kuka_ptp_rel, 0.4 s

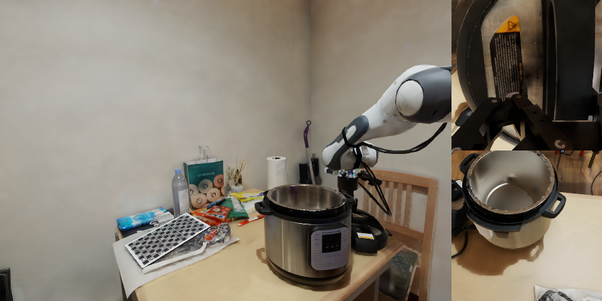R joints -35 55 -2 -75 3 130 -83, 595 -440 80, 0 0 -100, -72 69 0, 57. Camera 150 453 515, 82 -55 -15, -57 -82 -6

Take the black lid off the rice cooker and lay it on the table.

PTP_REL {A1 0.12, A2 -0.13, A3 -0.18, A4 -0.12, A5 0.19, A6 -0.04, A7 -0.10}
GRIP(56.1)
